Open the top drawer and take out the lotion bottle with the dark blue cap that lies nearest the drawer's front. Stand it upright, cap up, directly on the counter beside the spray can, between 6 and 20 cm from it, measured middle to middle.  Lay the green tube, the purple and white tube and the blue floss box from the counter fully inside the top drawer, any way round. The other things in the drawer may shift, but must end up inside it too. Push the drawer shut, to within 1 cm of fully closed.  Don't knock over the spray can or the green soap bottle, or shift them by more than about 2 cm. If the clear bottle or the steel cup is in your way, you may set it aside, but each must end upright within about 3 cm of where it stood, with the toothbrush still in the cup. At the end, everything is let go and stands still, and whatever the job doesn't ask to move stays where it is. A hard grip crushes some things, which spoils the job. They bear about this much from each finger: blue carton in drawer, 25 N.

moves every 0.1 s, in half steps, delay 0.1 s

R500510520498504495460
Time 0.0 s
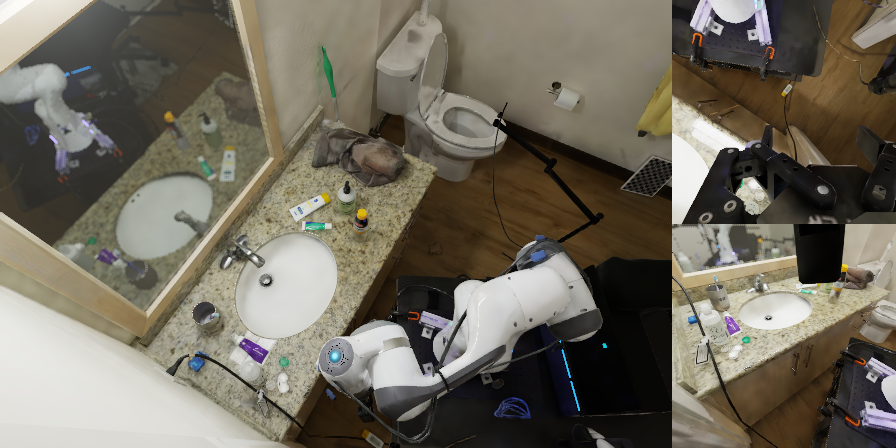C562 R519791281523597493508491401087e616721325

R498520537498506490460
R498534561496512485460
R502544582494514480460
R504548592495516478469
R506550596493516477479
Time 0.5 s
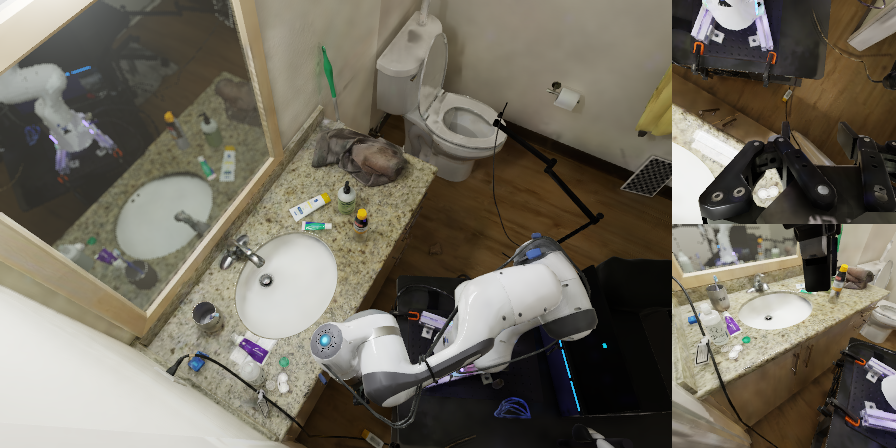C562 R518796290530595489500488401044e613721326

R508548592493516477489
R511548591494514480500
R513546590494514480500
R515546591496514480500
R515544591495516482500
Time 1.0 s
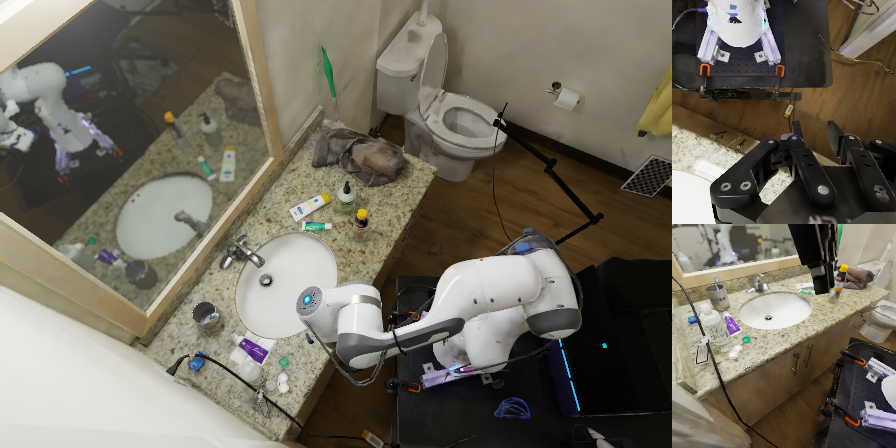C562 R518804307540590481487485402033e607720327

R517544592495516482500
R519542593495516482500
R520542591494516484500
R521542589494516484500
R522542590493518486500
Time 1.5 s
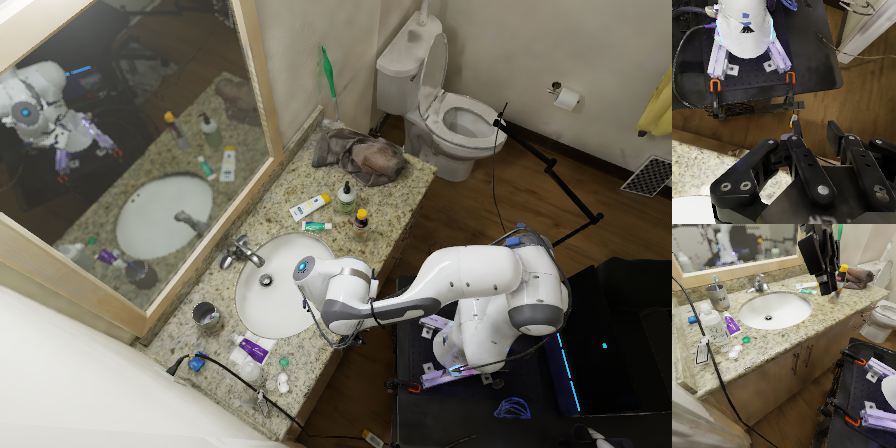C562 R519812323545585473473484405033e601720329

R523542588495518487500
R525540589495518487500
R527540590494518489500
R528540588496518489500
R527540590495518491500
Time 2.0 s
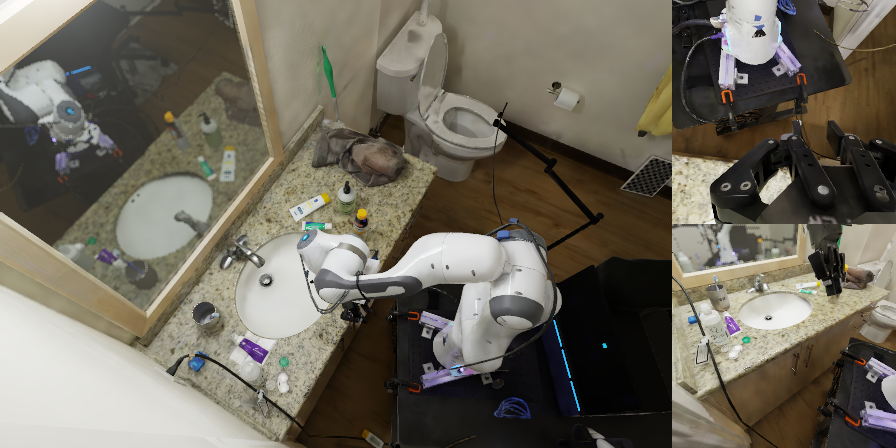C562 R522820340547580464460483410033e595720331

R527540590496520494500
R525540589496520494500
R524540591497520497500
R524540591498522499500
R523540592500522500500
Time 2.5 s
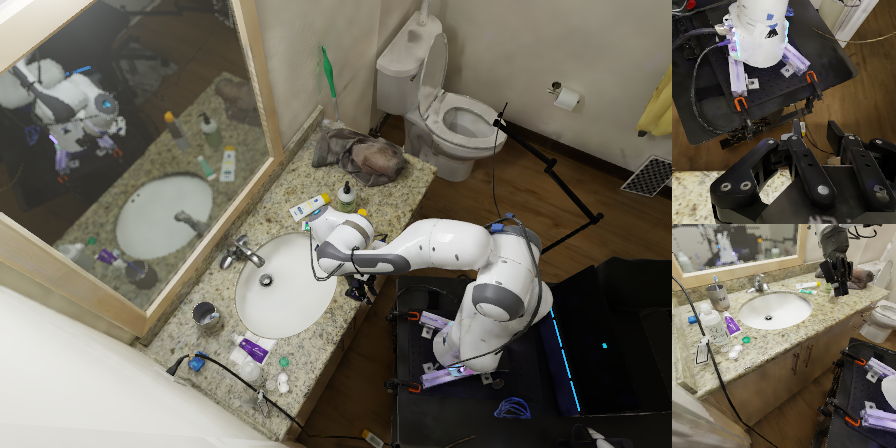C562 R528827355545577454446482418033e590721335

R525538593502522501500
R527536594501522503500
R528534592501522503500
R530532593500522504500
R532532592502524505500
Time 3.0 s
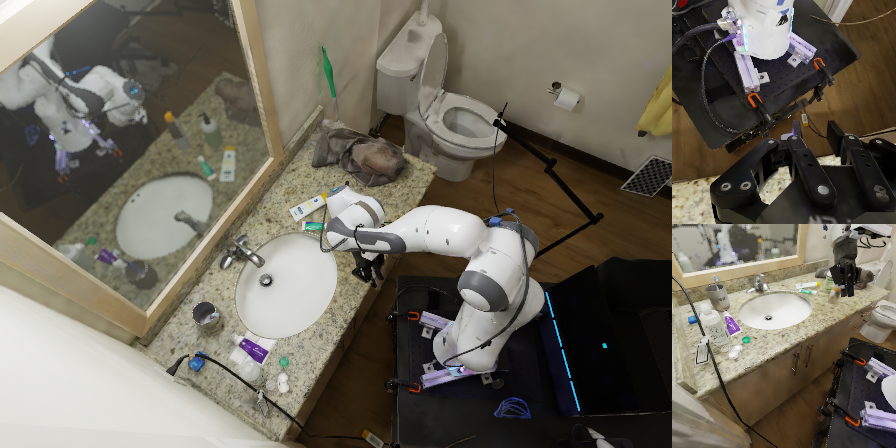C562 R533833371536577448434482427033e587722339

R532532592502524505500
R536530589503524508500
R536530589504526511500
R535528587504526511500
R536526585503528512500
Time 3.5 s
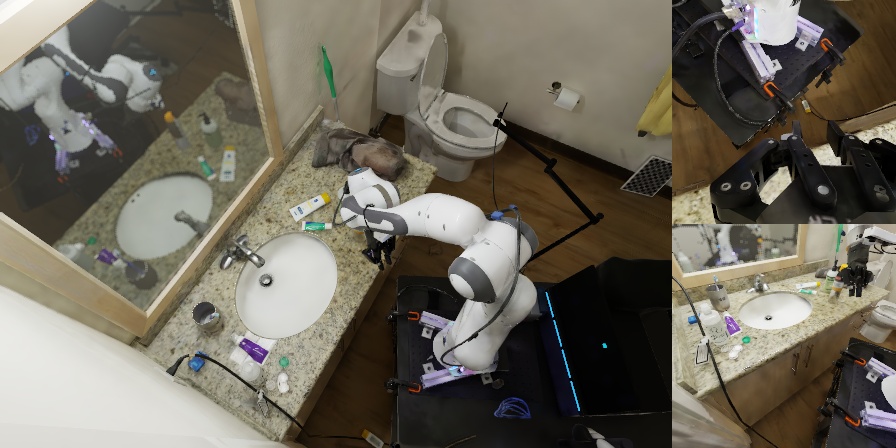C562 R541839388525579444424481438033e586723344

R536526583504530515500
R538526584503530517500
R541526583505530518500
R543526584507530519500
R544526582507530519500
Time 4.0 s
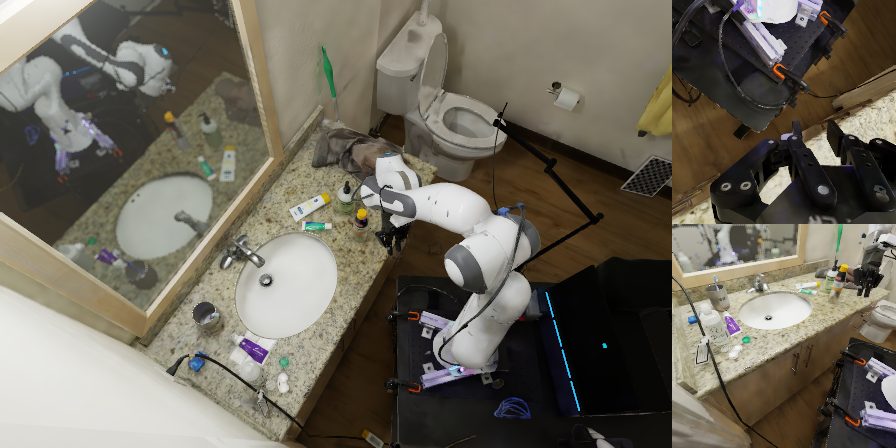C562 R550844403507582443415475453033e586724348

R545526583507530519500
R545526583506530520500
R547528584506530520500
R547530584508530521500
R549532584508528521500
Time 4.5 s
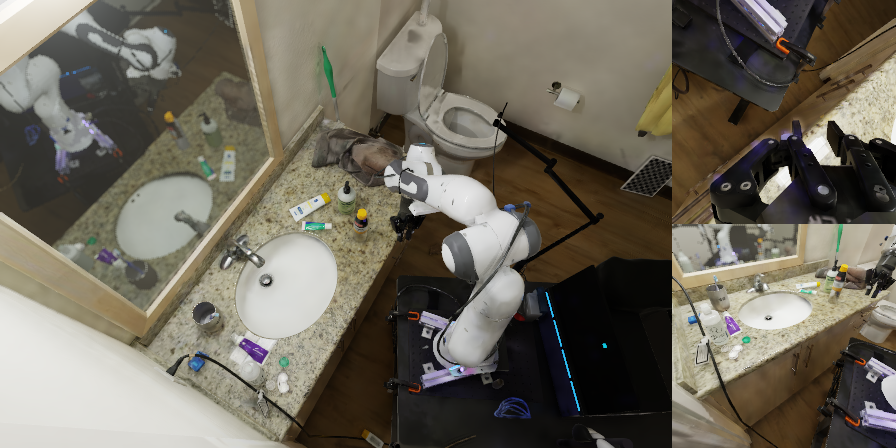C562 R560848417486584447411466470033e586726354

R550534583509528519500
R552534583508528521500
R552536583508530521500
R554538584510530522500
R555540585510530522500
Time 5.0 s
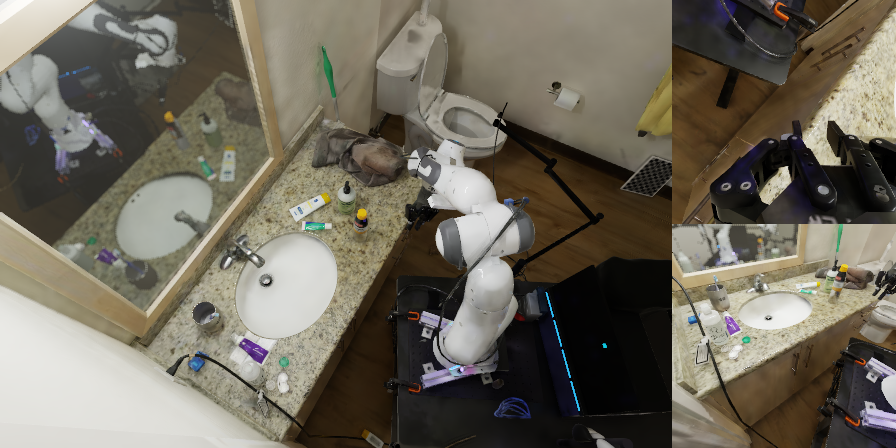C562 R569854430465582455412455486033e585729362

R558540584510530522500
R558542584509528524500
R557542582508528526500
R556542579507528528500
R553542575508528530500
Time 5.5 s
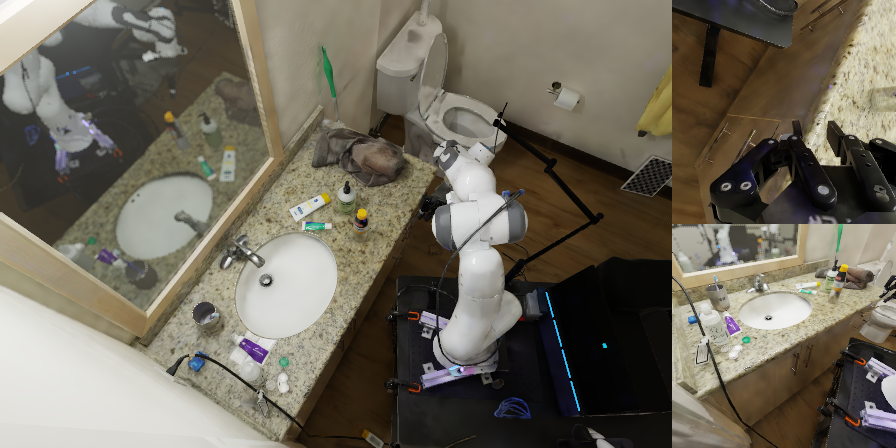C562 R581861444445578470418443500033e586736374

R554542574508528530500
R555542572507528532500
R555542572507528532500
R555542572508530535500
R555544572510530535500
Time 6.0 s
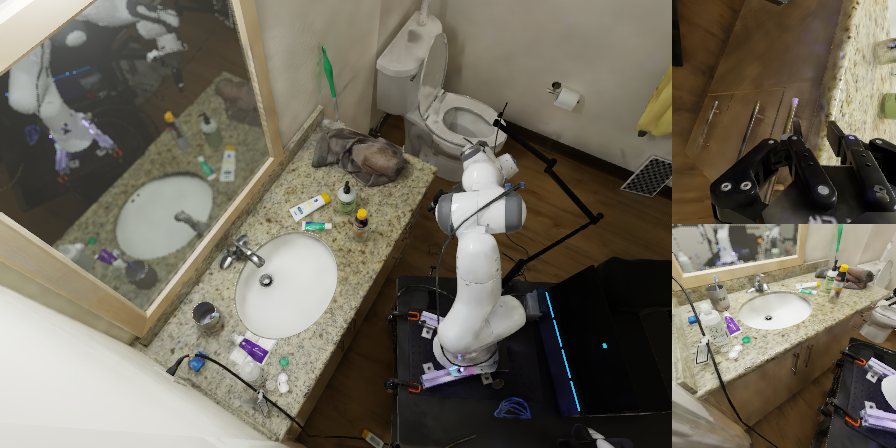C562 R592869456428568487431429513033e593747387

R554546569510530535500
R552544564511528534500
R538532551507520528500
R533526544507516523500
R524520540508514521500
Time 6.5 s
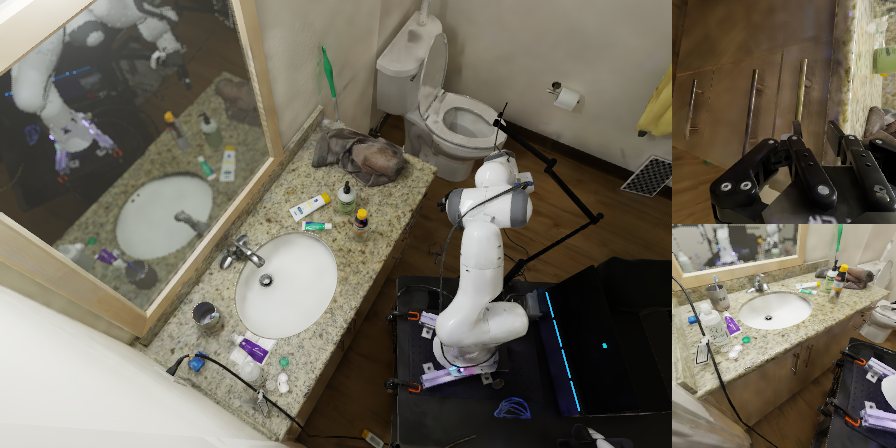C562 R602878465416554504448417520033e603758396

R520516538509514519500
R518512533507512519500
R517510525506510516500
R512504521505506513500
R511504518505506513500
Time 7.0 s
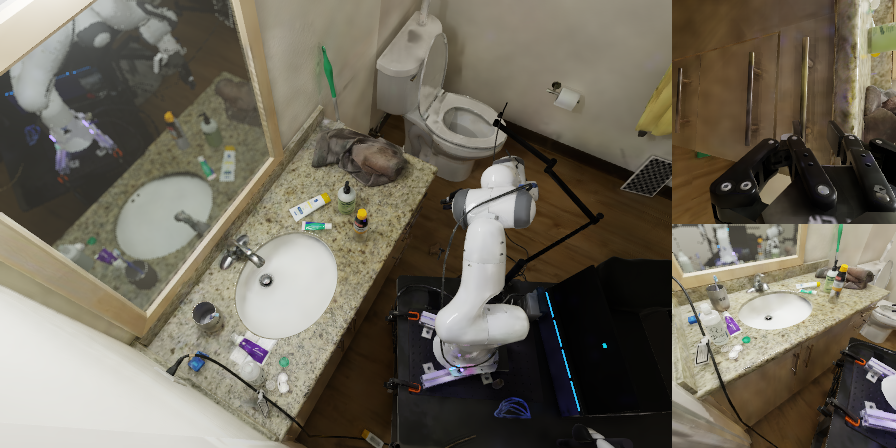C562 R606881470413547512456413522033e608764399

R509502518506506511500
R511504518506506511500
R512504517505508513500
R510502516506506511500
R506500511505504509500
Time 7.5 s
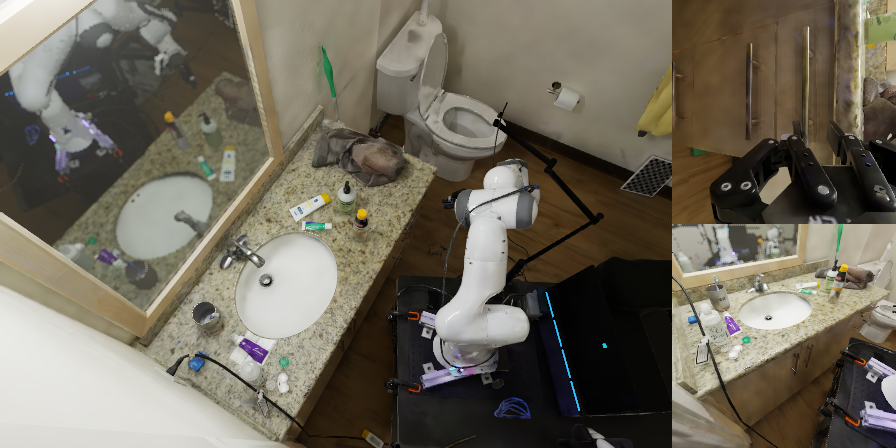C562 R608883472411543516461411523033e611767400

R503496508504502506500
R499492506504502506500
R499490506504502506500
R499492506504502506500
R500494504
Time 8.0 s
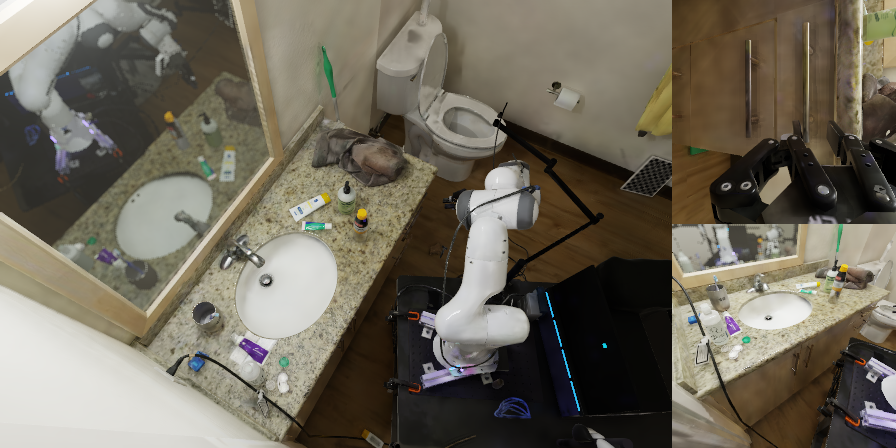C562 R608883473411542517462410522033e612769401

R501496503
hold
hold
hold
hold
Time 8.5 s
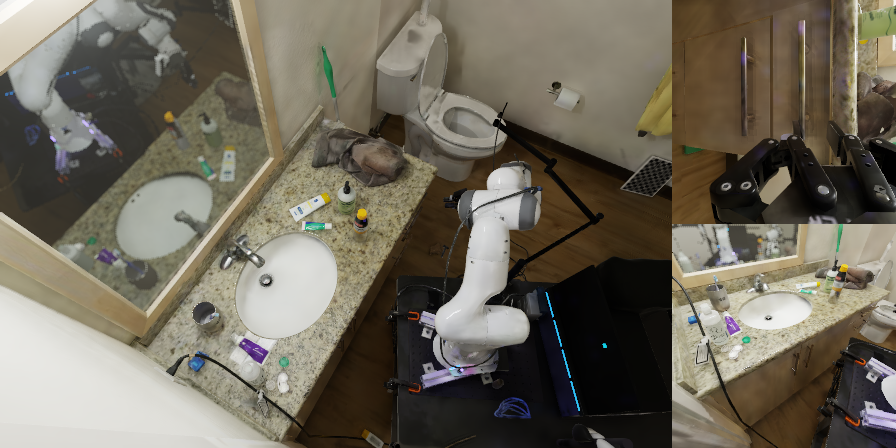C562 R608882473410540518464409521033e613769401

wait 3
R481510502499498502500
R462518507
R439530512500496504500
R423540513500494504500
R423546513
R428546513500496500500
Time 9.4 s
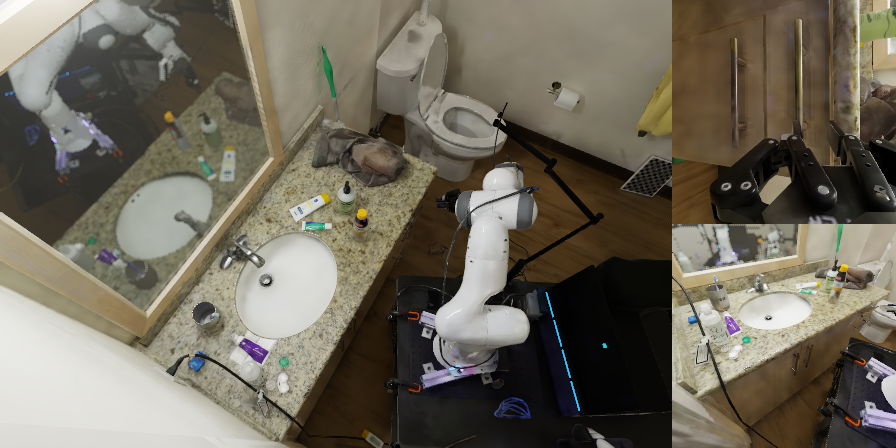C562 R598886474408535516469407520033e611772402

R436544514
R442538515502498496500
R452534513
R459530512
R472524509501500494500
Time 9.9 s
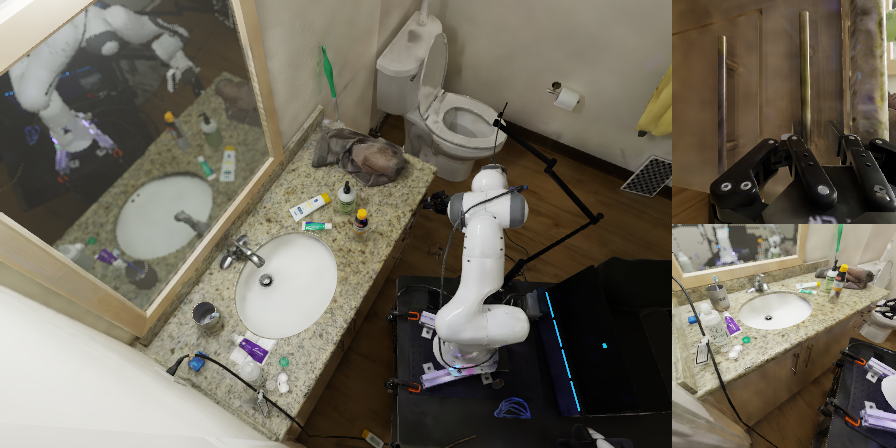C562 R586891476407533514470406519033e608776404

R483520508499502493500
R493514506499502493500
R500512504499502493500
R501512503499502493466
R501512503499502493466
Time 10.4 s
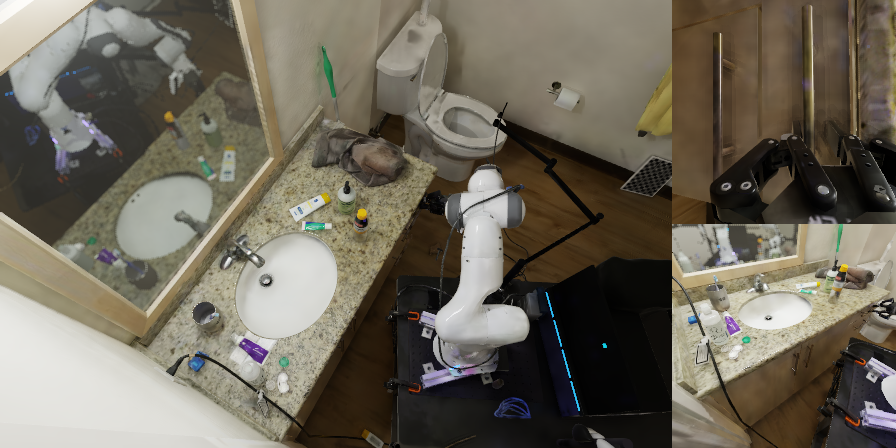C562 R583892477407533514470406518030e607777404

R501512503499502493470
R500508500500500496480
R497502501499500497487
R497502501499500497487
R497502501499500497487
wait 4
R516502490496500494490
R534502478494500489490
R561504464490500480490
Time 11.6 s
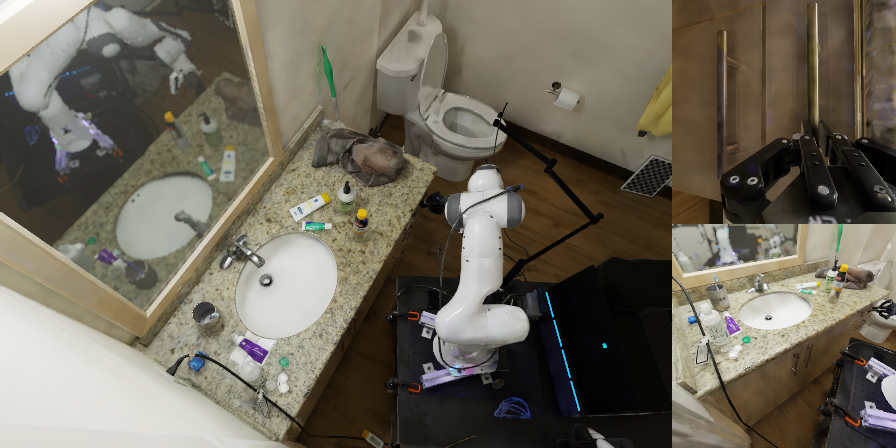C562 R584893477407534515469407519013e606776404

R586504447484500473490
R606504437480502467490
R616506430476504460490
R619506429475504458490
R616506430476504456490
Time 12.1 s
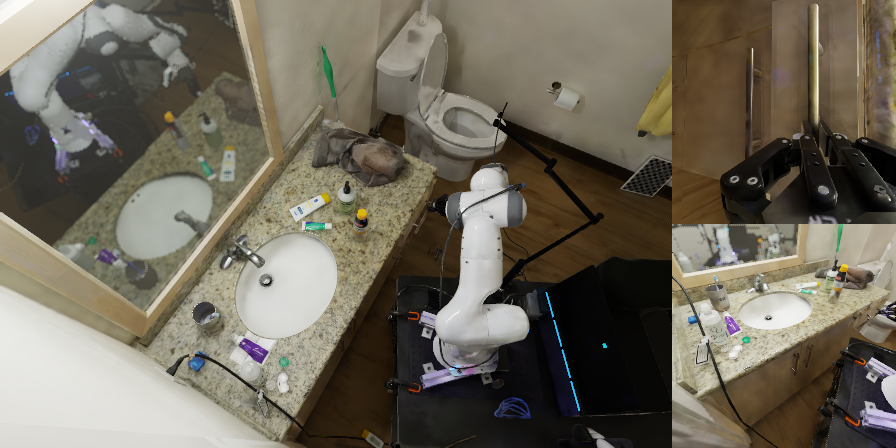C562 R597893470412547510456414525013e605772403

R611506432476506456490
R611508432476506456490
R609508431476506456490
R611508432476504456490
R612508430476504456490
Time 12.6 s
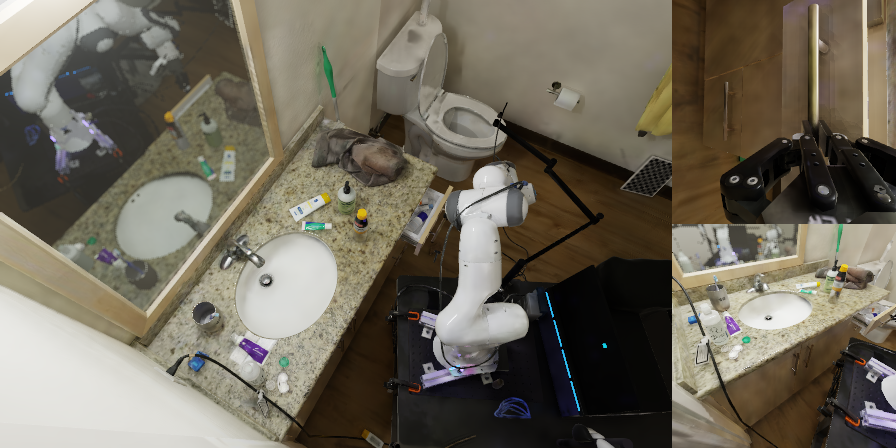C562 R613893460424565503440428534013e603765400

R612508430476504456490
R612508429476504456490
R612510429475504458490
R612510429477504459490
R605510434480504462490
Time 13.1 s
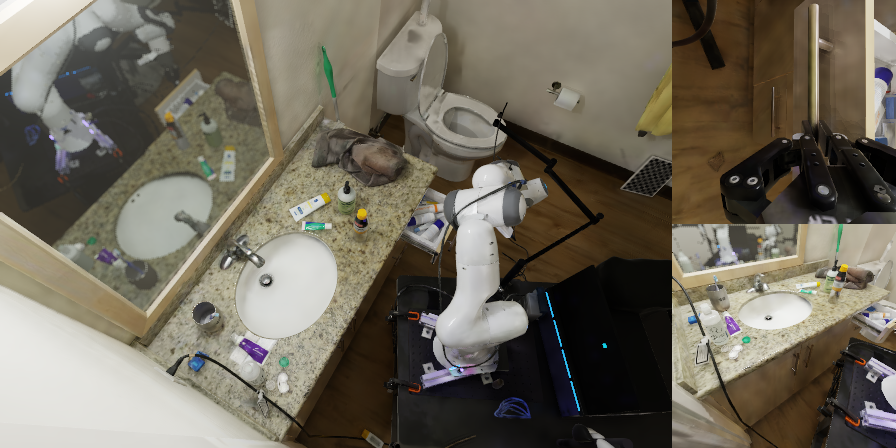C562 R629894451439579494427446542013e600762398

R597510437481504465490
R582510447487504472490
R568510454489502477490
R549510465492502483490
R537510473493502486490
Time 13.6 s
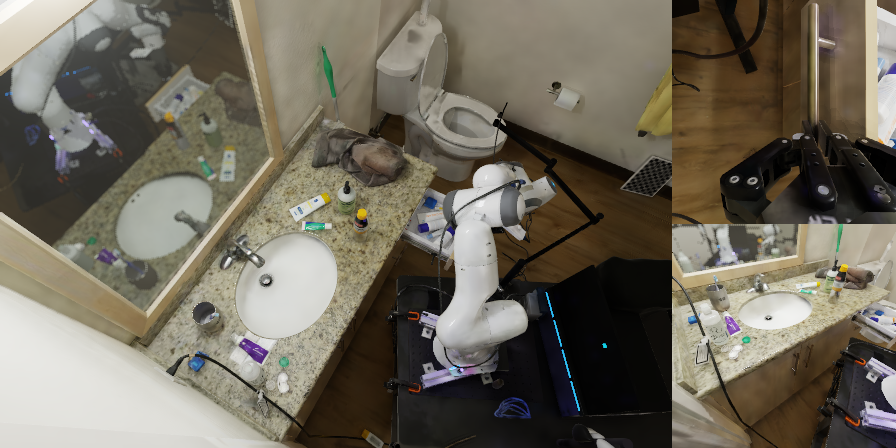C562 R640894445447584490422457545012e600761398

R529510476493502486514
R527510480494502489511
R525510479494502489511
R518506480495502491500
R514504480494500493500
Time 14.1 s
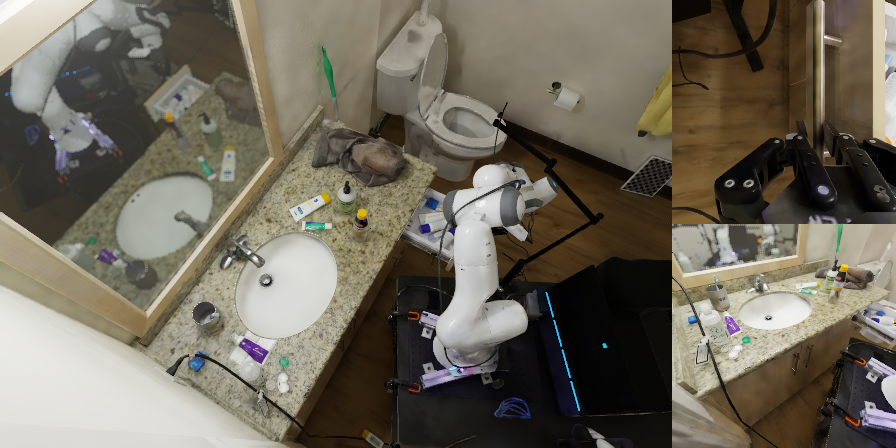C562 R642894444450586490421459546024e600761398

R513504482494500493500
R510504483495500496500
R507502485
R504502486
R501502487
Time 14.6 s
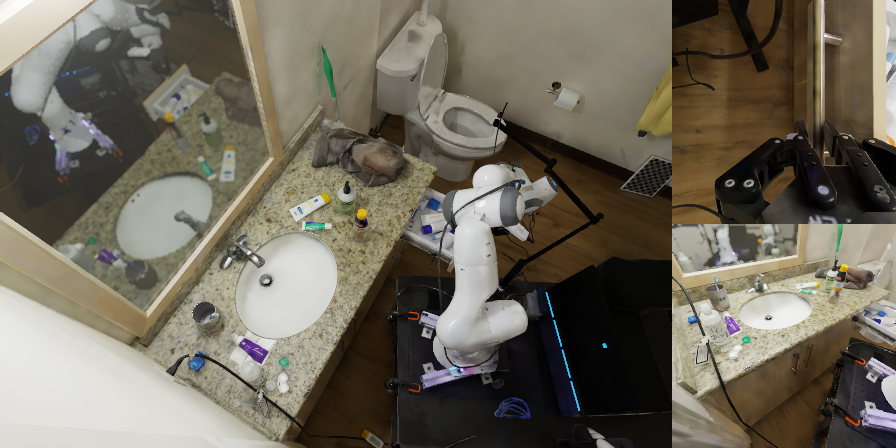C562 R644895443452587489420462547024e599761398

R499502488
R504480491
R509458495
R501414503498500495524
R489372510500502491524
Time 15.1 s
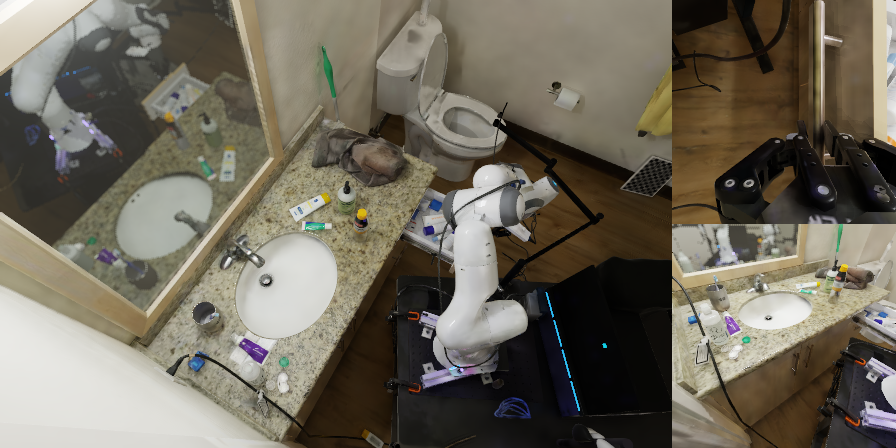C562 R647894441455588486419466547026e598758396

R457352531500504487521
R425352547500504485511
R407376558500504485500
R403404561500504485500
R411426558500504487500
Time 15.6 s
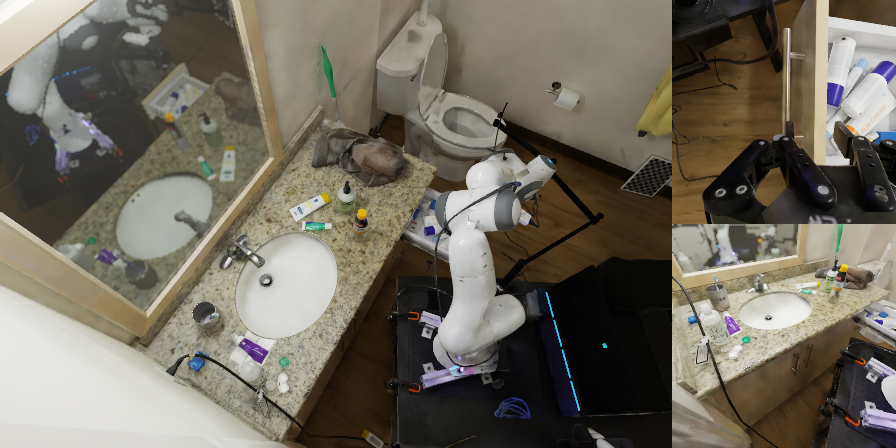C562 R640873447468593483415480549047e589748388

R426442554501504489500
R444452545502504492500
R456456543501502494500
R462456540502502496500
R465458541501502498500
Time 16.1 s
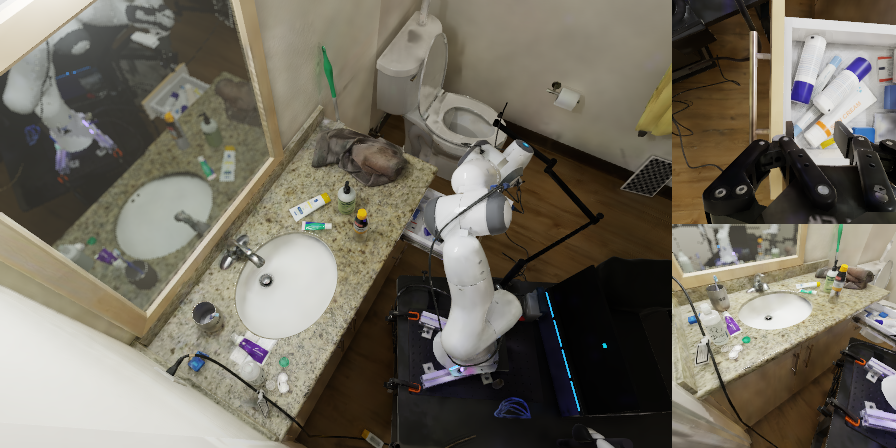C562 R630868453477596481414489549047e582745383

R468458540
R469460539502502501500
R471462535
R471462533502502501500
R471462533
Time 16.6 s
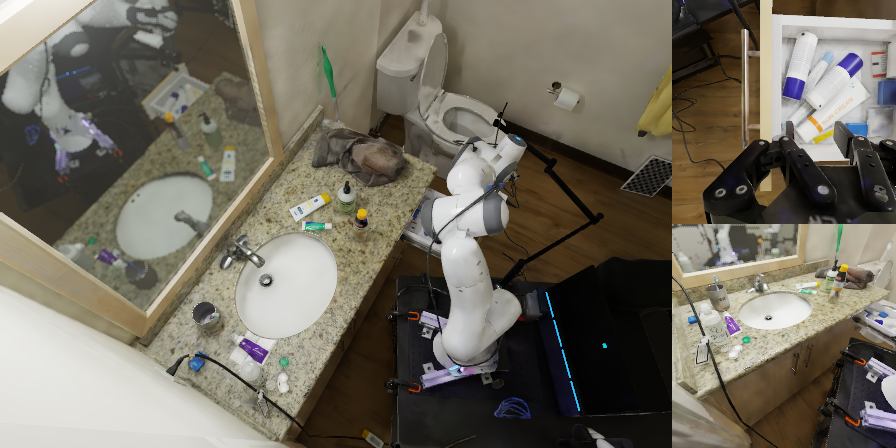C562 R627866457480596481414492550047e580745382

R471464533502500501500
R474466528
R477470525
R482472520
R484472519
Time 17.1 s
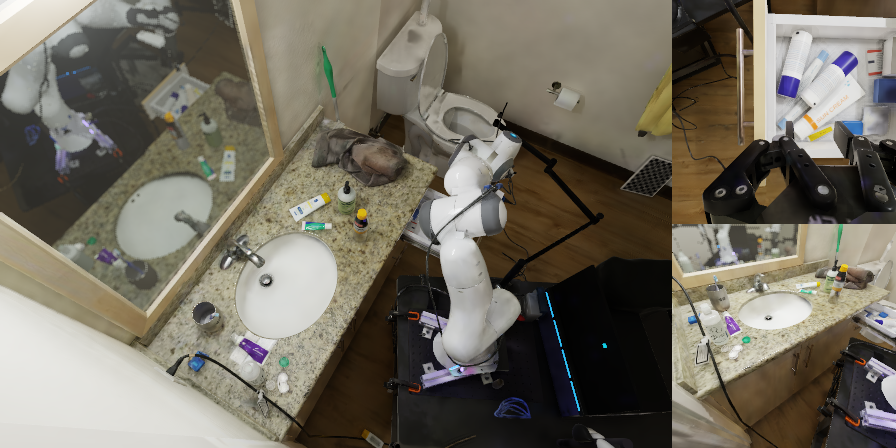C562 R625865458482596481414494550047e579745382

R486472520
R484472519
R483474517
R484480510
R488488503
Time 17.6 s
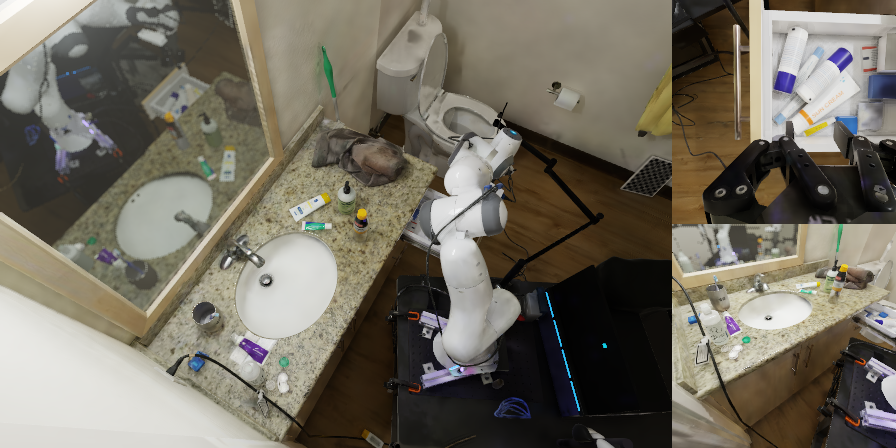C562 R624862461481597482414492550047e579744381

R495494497
R497500497
R502504496
R501504498
R503504499
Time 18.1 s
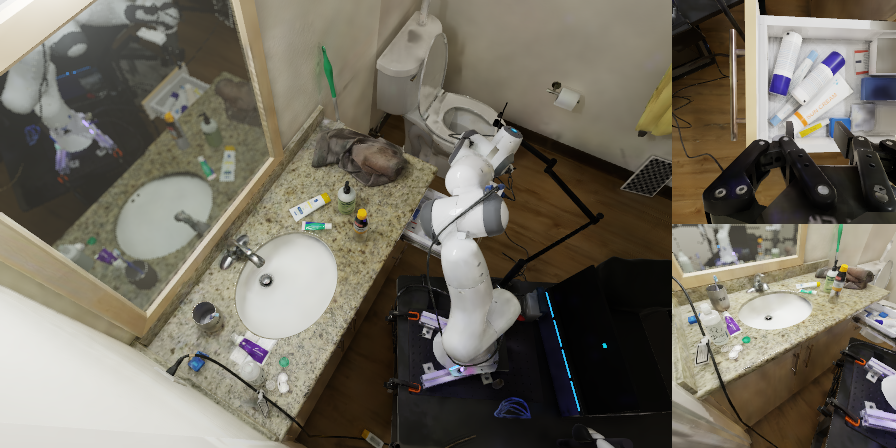C562 R624861461480596482414491550047e579744381

R503504499
R503504499
R501504498
R500504500
hold
R500504500
R492520488493504497500
R485536475485510493500
R477556459476516489500
R473570448470518484500
R471578443467520480500
R472580441466520478500
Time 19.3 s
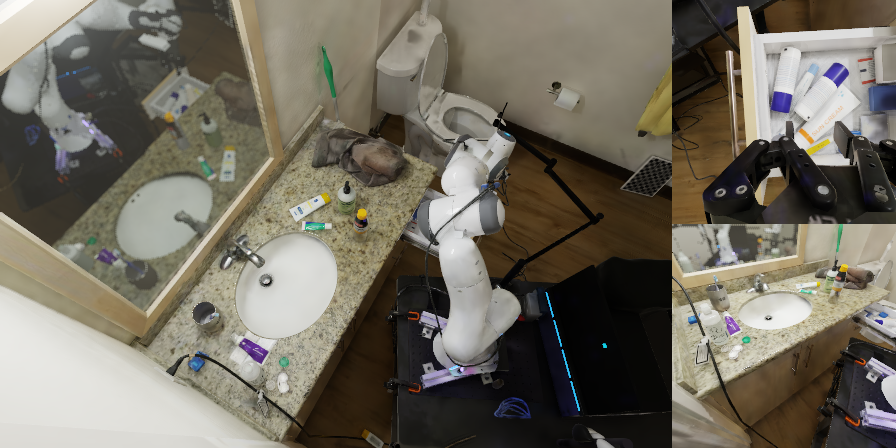C562 R619869454480594472419500559047e577747383

R472580441464520477500
R475578440464520477500
R479576442464520477500
R481576445462518478500
R488576450469514481500
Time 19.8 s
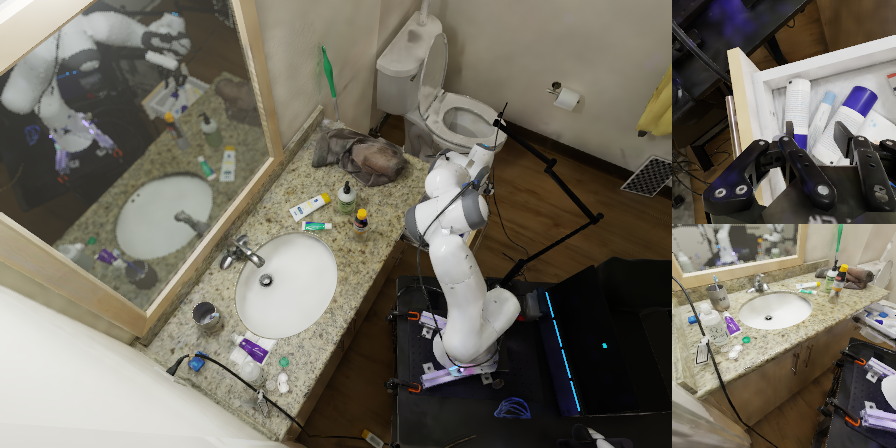C562 R611883441484587454429522567047e570756388

R492578455475510482500
R498574462486506487500
R500568467493504492500
R502556477498504495500
R503550484
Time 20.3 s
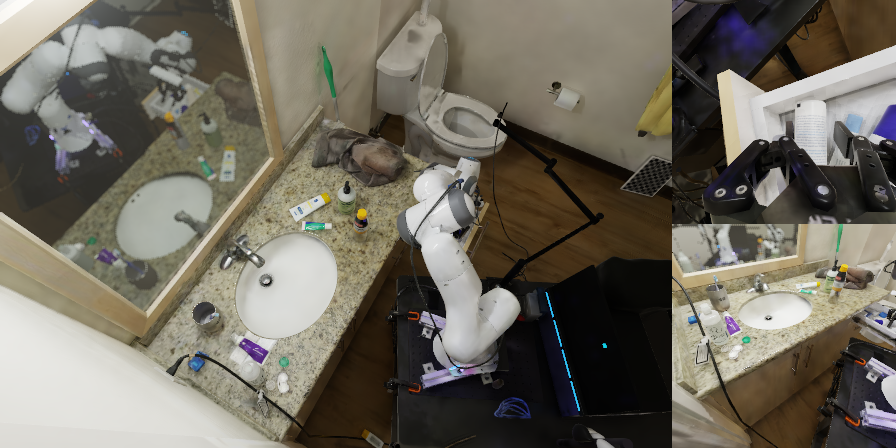C562 R609895432487582444433534565047e567764391

R506536492504502495500
R508526497506502496500
R508520502506502496500
R507520503506502496500
R507520503506502496500
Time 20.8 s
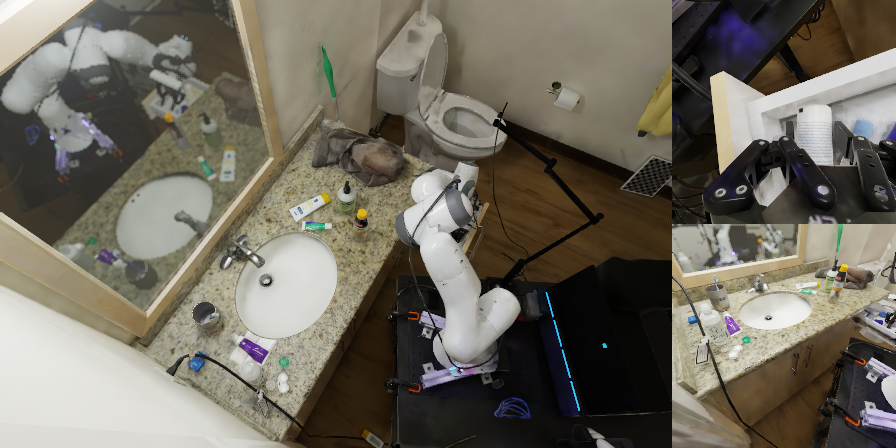C562 R608898430487581443433535565047e566766392

R506520505506502496500
R506520505506502496500
R506518505506502496500
R505516503503500497460
R505516504503500497460
R504512502503500497460
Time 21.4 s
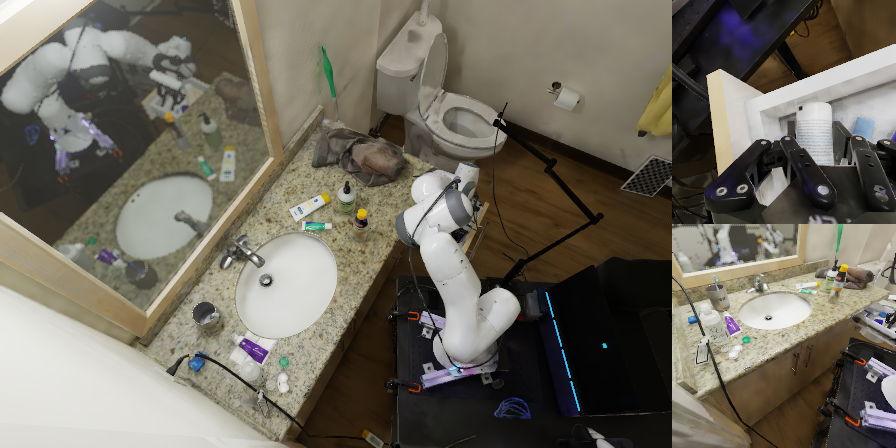C562 R609899431487583445434534567037e566766392

R504508500501500498463
R504508500501500498463
R504508500501500498463
R504508500
R504508500
R504508500
R504508500
R500486504
R498464508
R491420515
R480376519
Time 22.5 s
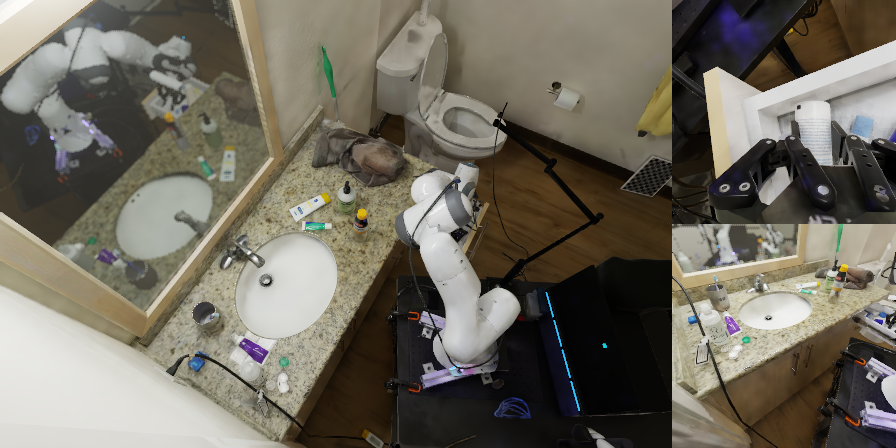C562 R609898432488583446434534567036e566764391

R467336520
R465356508
R462348502
R471378491496502505490
R478400485494502504490
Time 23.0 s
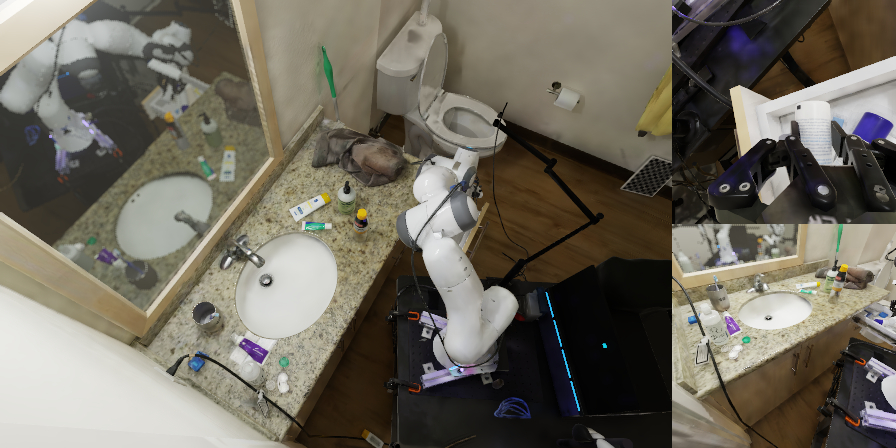C562 R605878437489584448434533567036e566755385

R486430483495502502490
R492452479493500501490
R496464476493500501490
R498468477493500501490
R497468479494500499490
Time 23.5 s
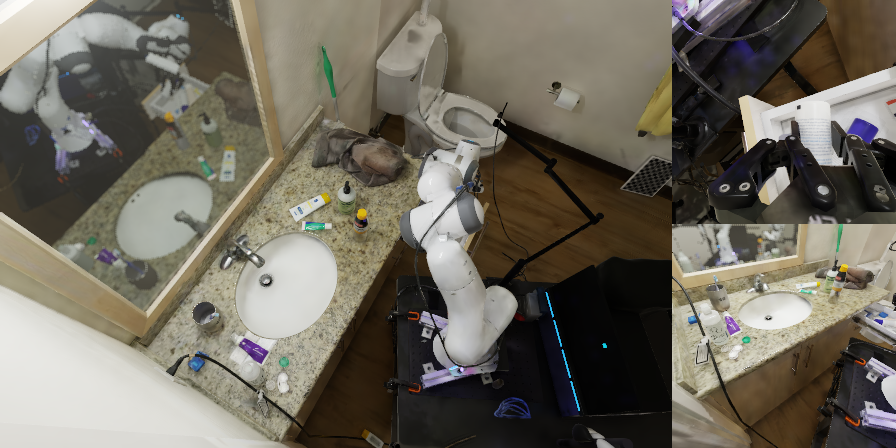C562 R603873437488584448434533568036e567750382

R498468481
R495470487
R495478491
R495488496
R499496497
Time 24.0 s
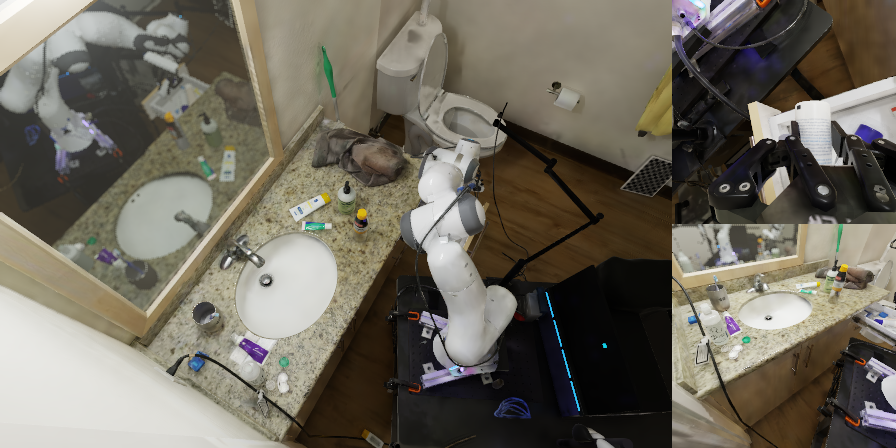C562 R603869435488583446434534567036e567749380

hold
R502504501
R501504503
R503504503
R503504503
R503504503
R503504503
R503504503
R503504503
R487488505501496503490
R472472509499494506490
R439438512501488512490
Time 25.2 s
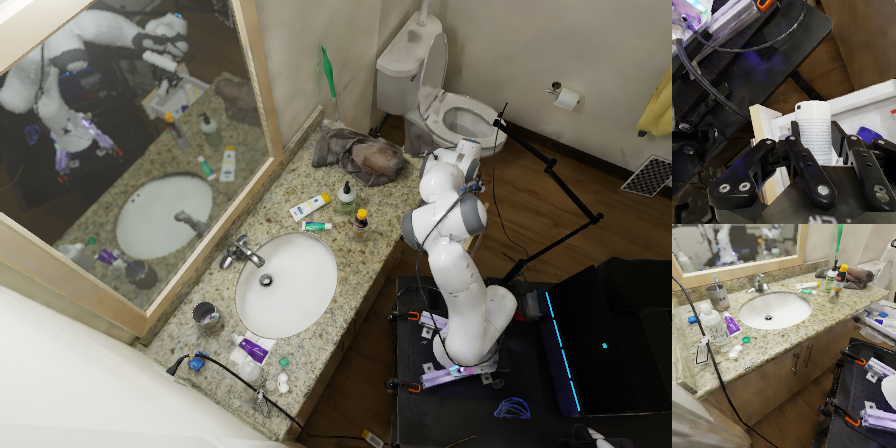C562 R602868435488583445434534567036e567747378

R413408512501482518490
R392382514501480522490
R384368512502478523490
R384364508502480523490
R386366504503480521490
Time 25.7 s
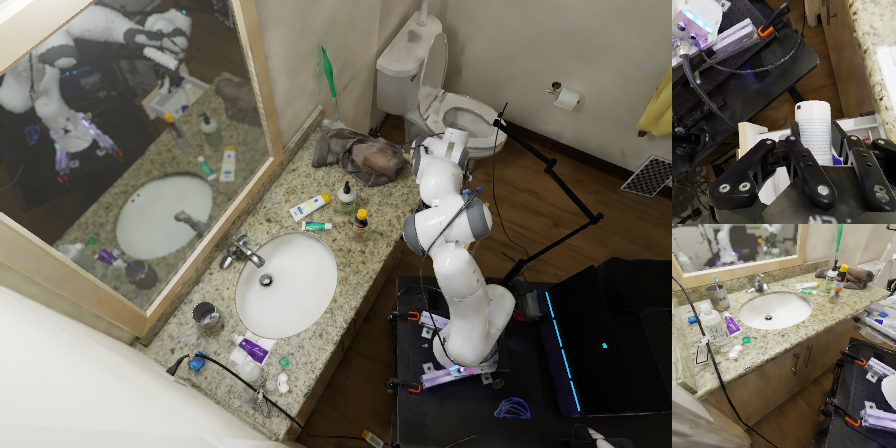C562 R584851437486582444423526558036e569741372

R386370498504480520490
R386372494505478518490
R384376488507478514490
R381378485508478512490
R387388478508480506490
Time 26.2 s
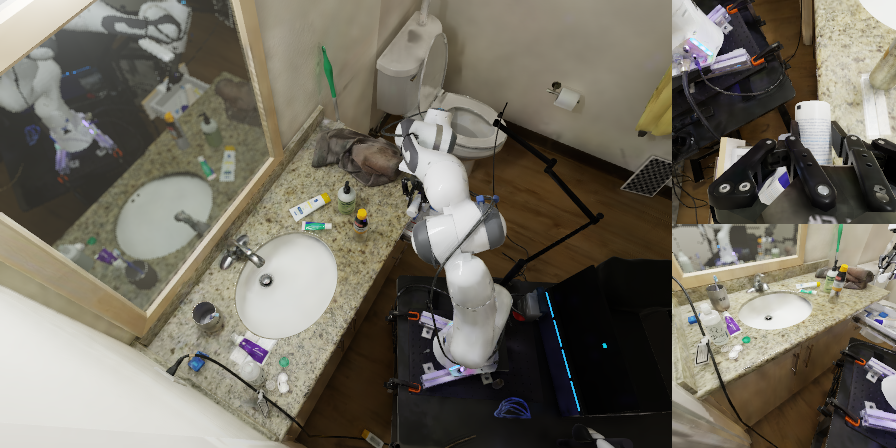C562 R563829437485582445413516547036e573733363

R394396473509480504490
R407410468512482499490
R417422464512484497490
R427434453516488490490
R430444446520490485490
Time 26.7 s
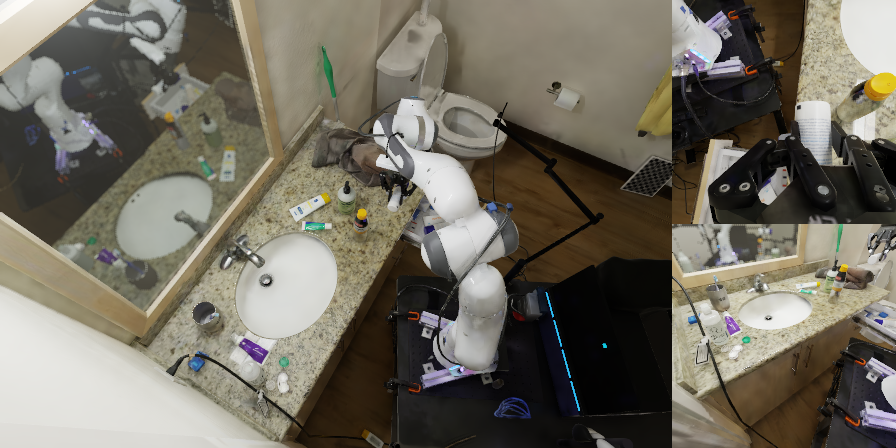C562 R546814432494586450409515538036e578728354

R430454441525490485490
R437472427529492480490
R447490414531494475490
R455506406537494473490
R460518405540494475490
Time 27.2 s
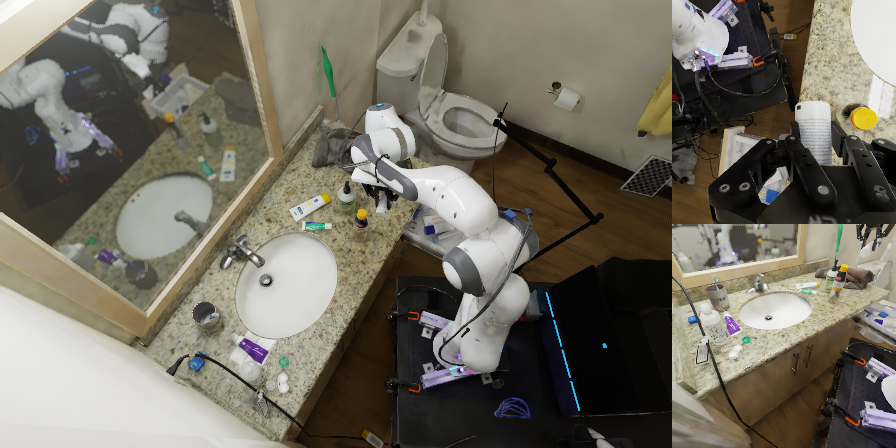C562 R535808422515593467411527536036e587723345

R464530411543494478490
R470538418544494481490
R476548429545492483490
R478556437547492484490
R482564448550490488490
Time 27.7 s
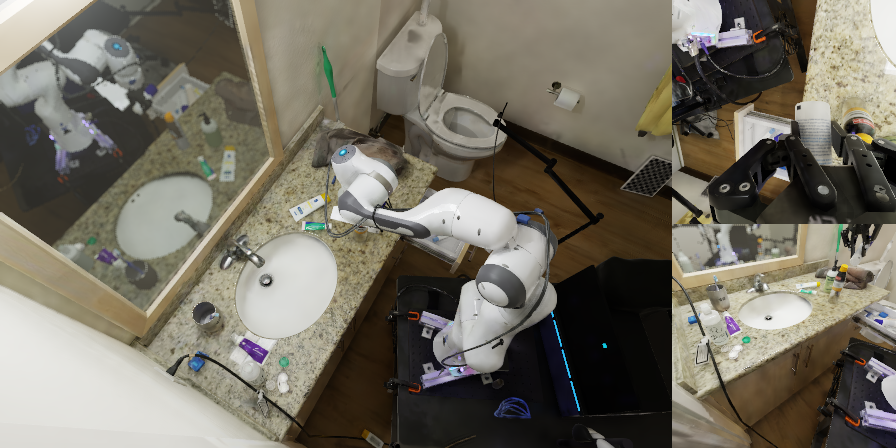C562 R529813409533594497414531541036e598721339

R483570455549488490490
R486578463549486494490
R489582471548486496490
R492586479547486498490
R495588482547484498490
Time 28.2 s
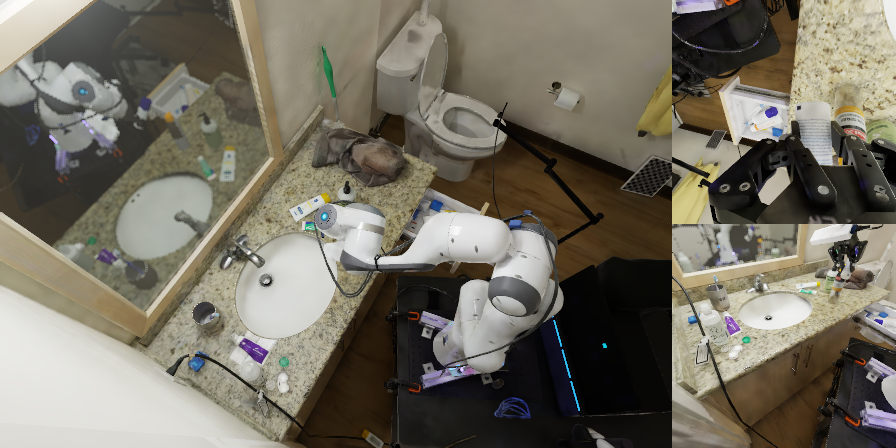C562 R525826404538587532413522544036e599720336

R496590489549482499490
R494594493547482498490
R494600495548482496490
R493604497546484495490
R492606498547484493490
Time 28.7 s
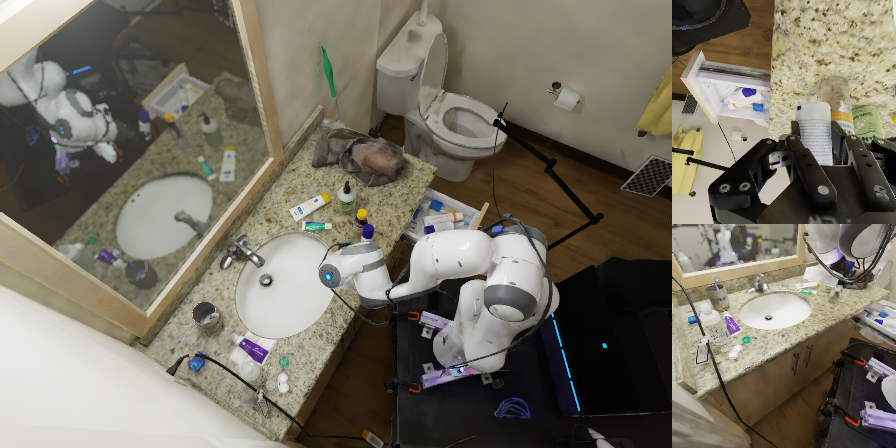C562 R523840403533570564408507539036e592721334

R491604500547484493490
R493582501534490494490
R495576502523494493490
R496564505514496493490
R496554509510498493490
